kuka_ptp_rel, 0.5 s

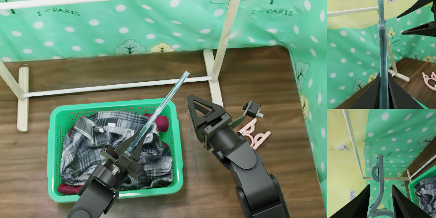R joints -2 1 15 -120 -85 -34 15, 432 -53 353, 88 46 -7, -3 -10 -99, 35. L joints -4 -7 -5 104 -5 -36 4, 401 64 292, 74 -67 8, -63 -73 -26, 10. Camera 89 59 1156, 39 -5 -92, -14 -99 0

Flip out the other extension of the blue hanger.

R: PTP_REL {A1 2.93, A2 1.13, A3 2.23, A4 -2.79, A5 4.08, A6 3.45, A7 -3.06}
R: GRIP(35.0)
L: PTP_REL {A1 -1.76, A2 -4.11, A3 -5.70, A4 4.11, A5 -31.28, A6 17.59, A7 14.96}
L: GRIP(0.0)
